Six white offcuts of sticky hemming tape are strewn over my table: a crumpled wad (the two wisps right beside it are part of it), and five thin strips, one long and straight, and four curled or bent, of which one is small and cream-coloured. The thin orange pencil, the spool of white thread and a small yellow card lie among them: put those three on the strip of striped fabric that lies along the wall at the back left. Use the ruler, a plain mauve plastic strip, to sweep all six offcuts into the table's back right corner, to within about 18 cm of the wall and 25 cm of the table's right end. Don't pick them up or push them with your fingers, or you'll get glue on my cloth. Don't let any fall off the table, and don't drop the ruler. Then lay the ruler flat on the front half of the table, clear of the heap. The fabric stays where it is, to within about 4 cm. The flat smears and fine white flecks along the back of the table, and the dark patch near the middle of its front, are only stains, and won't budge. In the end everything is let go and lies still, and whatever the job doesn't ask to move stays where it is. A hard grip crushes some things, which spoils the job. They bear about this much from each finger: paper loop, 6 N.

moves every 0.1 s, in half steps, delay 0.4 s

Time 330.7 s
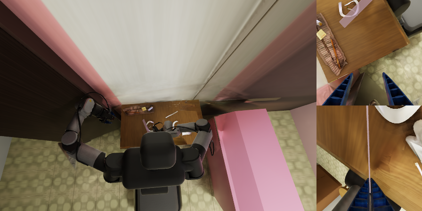C571 R489825271457586471578551535002e578738289 L405781317544588482462500407055e378700268

R506496504502500498500e509512481
R508496504e511516477
R504496498
hold
R498496502
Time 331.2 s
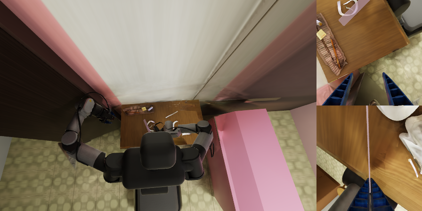C571 R491825271460587472580548536002e579740286 L405781317544588482462500407055e378700268

R496496502
R496496502
hold
hold
hold
hold
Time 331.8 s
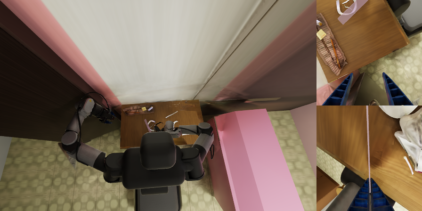C571 R492825271459587472580549535002e581741284 L405781317544588482462500407055e378700268

R512500503502500496500
R524500505504500494500
R530500504504502492500
R520500501e511512479
R520500501500500496500e512516473
R522500499500502496500
R528500500502502494500
R526500500502502494500
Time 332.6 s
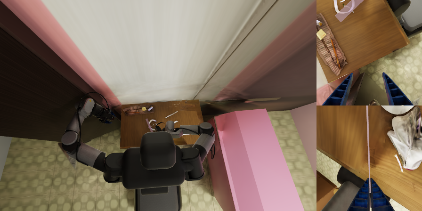C571 R497825272463589475582544536002e583740283 L405781317544588482462500407055e378700268

R528500500502502494500e513508477
R530500500502502492500e514512473
R530500498500502492500
R526500500500502494500
R526500502502502494500
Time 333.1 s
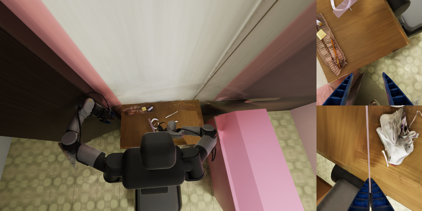C571 R503825273467591477584540536002e586741279 L405781317544588482462500407055e378700268

R528500500502502494500e513506477
R530500500502502494500e514508473
R526500498500502494500
R528500500502502494500
R530500504502502494500
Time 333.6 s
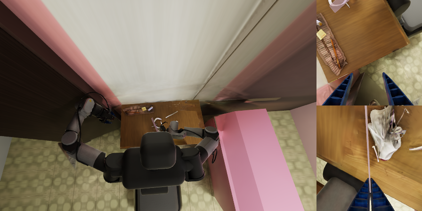C571 R510824274472593478587534536002e590741276 L405781317544588482462500407055e378700268

R532502502502502492500
R526500502502502494500e507502488
R526500502502498494500e507500488
R528500502500496494500
R530500506502494494500
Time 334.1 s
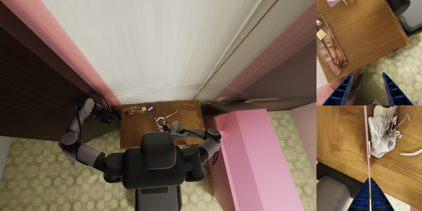C571 R517824275476595480589529535002e593740272 L405781317544588482462500407055e378700268

R522500507502496496500
R520500507502492496500
R522500507502488496500
R524500507500490496500
R522500505500492496500
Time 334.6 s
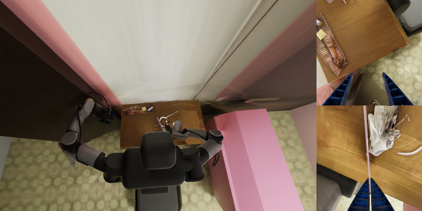C571 R523824276481596481589525538002e595738271 L405781317544588482462500407055e378700268

R516500505500494496500
R514500503500492498500
R516500505502492498500e503482516
R516500505502494496500e503480518
R514500505500494496500
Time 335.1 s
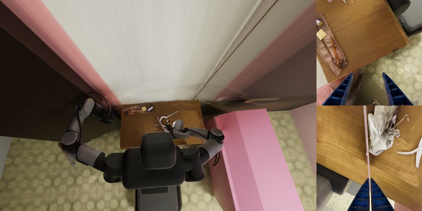C571 R528824277485597480586522546002e596736272 L405781317544588482462500407055e378700268

R512500503500494498500
R512500503
R510500503500496498500
R510500503500494498500e499486514
R510500503e499484516
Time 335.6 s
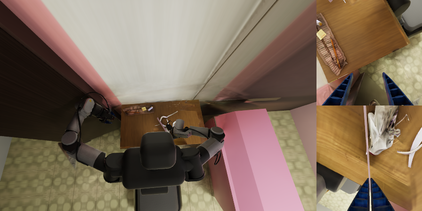C571 R531824278488597480583520552002e596733275 L405781317544588482462500407055e378700268

R512500505502496498500
R510500505502494498500
R510500503500494498500
R510500503500496498500
R512502503500496498500
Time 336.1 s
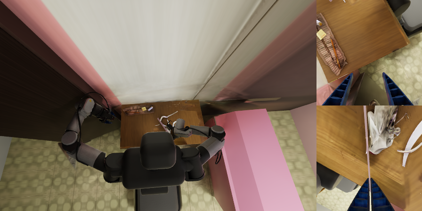C571 R534824279490598481581519555002e597731276 L405781317544588482462500407055e378700268

R512502503500494498500
R508500502e499488512
R504500500e499488512
hold
hold
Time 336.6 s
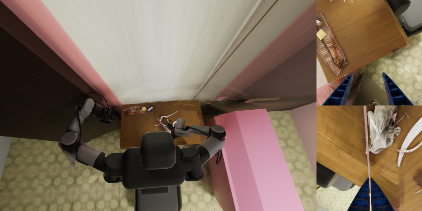C571 R536824280492598481579518559002e597729277 L405781317544588482462500407055e378700268

hold
hold
R502488500498500500500
R500476500494496502500
R500472504494494504500
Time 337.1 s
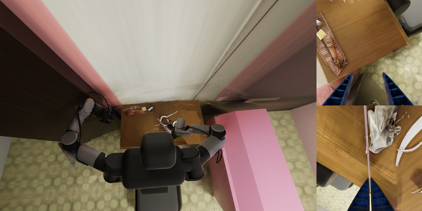C571 R537824280493598480578518559002e597727278 L405781317544588482462500407055e378700268

R500484506488488509500
R502494506483480511500
R503502512481478511500
R501502510481476513500
R503504510479474513500
R505504510479474513500
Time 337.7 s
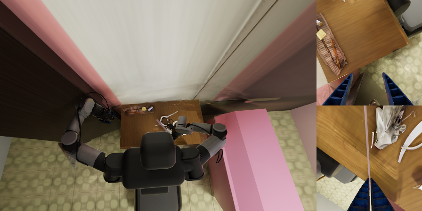C571 R537820280489595469571529564002e597726280 L405781317544588482462500407055e378700268

R503506510479476513500e466508530
R500506508479476513500e460506534
R502508508485482509500
R502510506490488505500
R502506502494494502500
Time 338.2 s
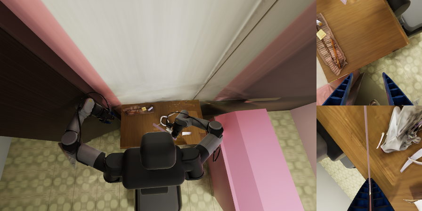C571 R538821281487585448549551571002e591728284 L405781317544588482462500407055e378700268

R498506500e489490515
R498508500e491486517
R502510502
R500510500
R498510498
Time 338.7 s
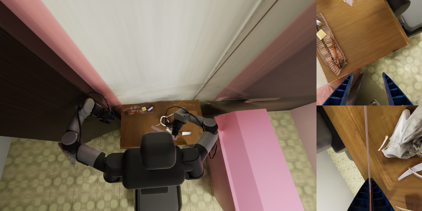C571 R538823282488579440540559570002e585730289 L405781317544588482462500407055e378700268

R500510498
R500510496e493492510
R502506496500506500500e500486506
R504500500500512498500
R504500498500520498500
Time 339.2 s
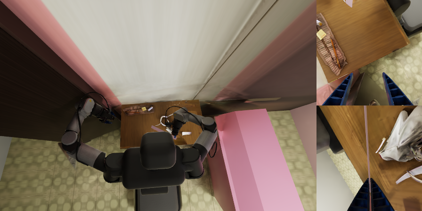C571 R538825283489580441540559571002e584728291 L405781317544588482462500407055e378700268

R502500496500524498500
R504500494498526498500
R504500496500524500500
R504500494500524500500
R504500494498526498500
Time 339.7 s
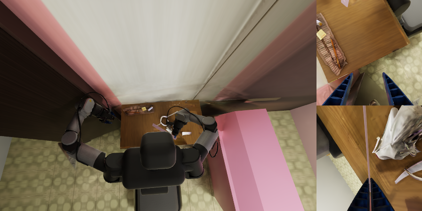C571 R539825282482580443549558565002e586726290 L405781317544588482462500407055e378700268

R504500494498522498500
R502500496500518498500
R500500496500510500500
R500500496
hold
